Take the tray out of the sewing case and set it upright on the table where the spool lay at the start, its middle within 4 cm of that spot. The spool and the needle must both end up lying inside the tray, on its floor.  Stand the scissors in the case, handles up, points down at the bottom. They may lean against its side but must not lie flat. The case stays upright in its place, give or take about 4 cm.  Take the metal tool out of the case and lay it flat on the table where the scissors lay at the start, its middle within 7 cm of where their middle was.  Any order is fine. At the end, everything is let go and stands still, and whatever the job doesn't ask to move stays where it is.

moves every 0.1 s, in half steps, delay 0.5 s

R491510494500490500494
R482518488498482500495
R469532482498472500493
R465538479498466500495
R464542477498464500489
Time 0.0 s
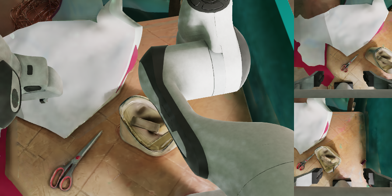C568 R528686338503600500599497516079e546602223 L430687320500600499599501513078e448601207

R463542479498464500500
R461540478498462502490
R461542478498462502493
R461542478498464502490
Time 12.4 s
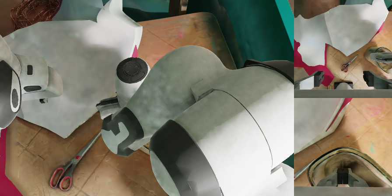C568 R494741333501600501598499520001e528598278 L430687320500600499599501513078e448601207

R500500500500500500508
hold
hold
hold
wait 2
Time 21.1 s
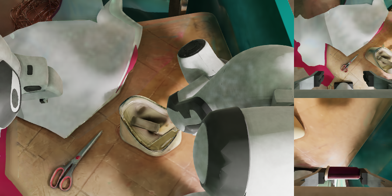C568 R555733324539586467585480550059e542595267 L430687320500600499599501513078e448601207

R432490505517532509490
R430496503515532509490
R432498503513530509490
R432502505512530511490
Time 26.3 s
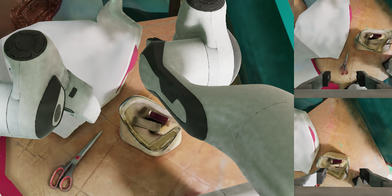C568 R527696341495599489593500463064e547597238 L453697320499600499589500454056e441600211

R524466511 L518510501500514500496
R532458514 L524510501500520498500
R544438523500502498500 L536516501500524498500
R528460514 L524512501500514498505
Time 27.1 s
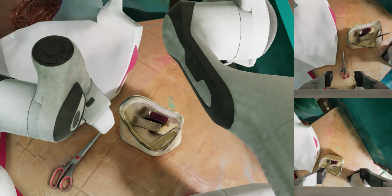C568 R539677347496599490593500462064e548598235 L463702320499600499573500432045e439598216

R530458516 L544520502500536498500
R517478509 L551522502500536498500
R509492504 L551524502500534498500
R502504502 L551522502500536500500
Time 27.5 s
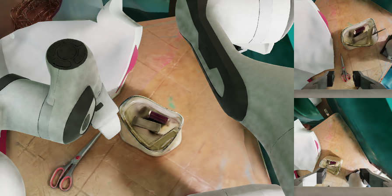C568 R545668350496600491593501463064e548598235 L469704320499600499563500422039e438597220

L551522500500536500500
L551522502500536500500
L549522501500536498500
L548522503500536498500
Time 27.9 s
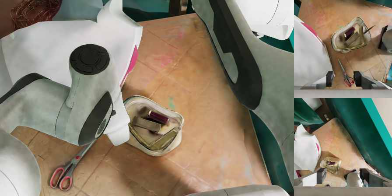C568 R549662351496600491593500463064e548597236 L478708320499600500540500408039e439595227

L549522501500536500500
L549522501500536500500
L545520500500532500500
L528512501500520500500
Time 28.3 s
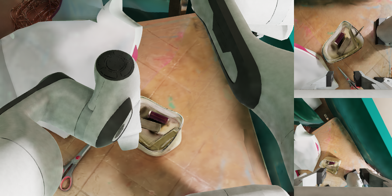C568 R549662352497600491593500463064e548597236 L489713320499600500513500401039e442594235

L522510502500516500500
L522510502500518500500
L524512501500516500500
L520510502500512500500
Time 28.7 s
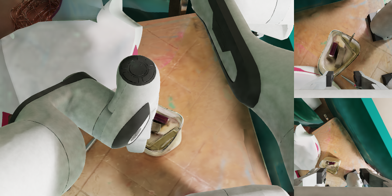C568 R549663352497600491593499463064e548597236 L499717320500600500487500401039e446594242

L512506502500510498500
L512506500500510500500
L514506501500510500500
L516506501500510500500
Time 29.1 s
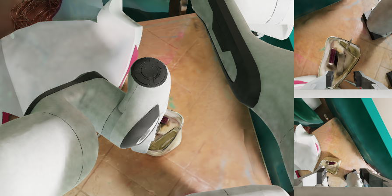C568 R549663352497600491593499463064e548597236 L503719320500600500475499403039e448595246

L510506502500508500500
L504506501
hold
hold
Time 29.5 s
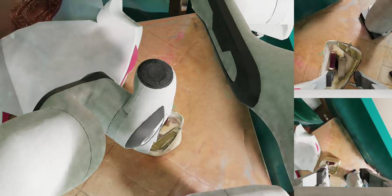C568 R549663352497600491593499463064e548597236 L506720319500600500468500405039e450595248

hold
L502512500
L502524500500502498500
L502542500
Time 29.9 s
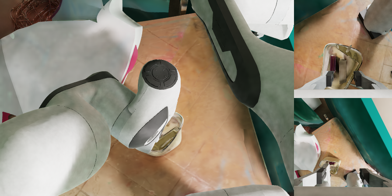C568 R549662352497600491593499463064e548597236 L507721320500600500465500407039e452595250

L500552500
L500550502
L499544504
L500530502
L500522502
L500510502
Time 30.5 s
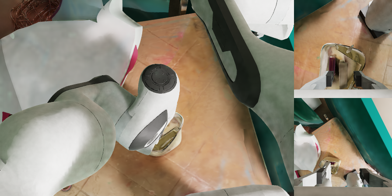C568 R549662352497600491593499463064e548597236 L507728319501600499464500407039e454597255

hold
L500500502502500500471
L498500500500500500471
L498500500500500500484
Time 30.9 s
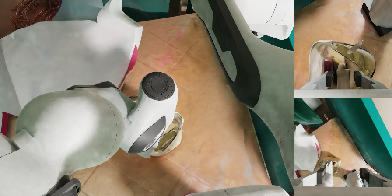C568 R549662352497600491593499463064e548597236 L507735320501600500463500407039e458599261

L498500500500500500488
L498500500500502500488
L498500500500502500488
L498486500
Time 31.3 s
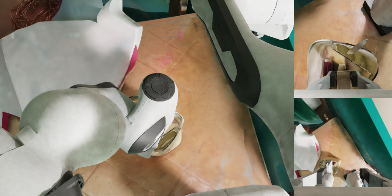C568 R549662352497600491593499463064e548597236 L507736320501600500463500407023e458599262

L500470500
L502446498
L502436498
L500446498
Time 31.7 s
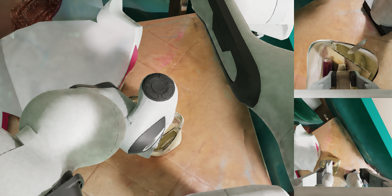C568 R549662352497600491593499463064e548597236 L507736320501600500463500407023e458598260

L500460500
L502484498
L504494501
hold
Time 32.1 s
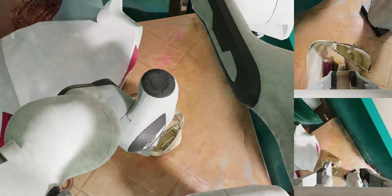C568 R549662352497600491593499463064e548597236 L507727320501600500463501407023e455597255

hold
hold
hold
hold
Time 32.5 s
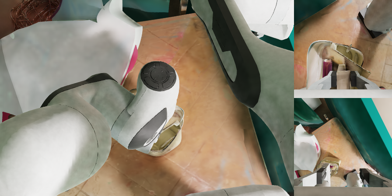C568 R549662352497600491593499463064e548597236 L507722320500600500463500407023e452595250

hold
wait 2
R488490500502496498500 L507490503500490502490
R476478499504492499500 L513480507500480502490
R456462498504488499500 L522468510500470502490
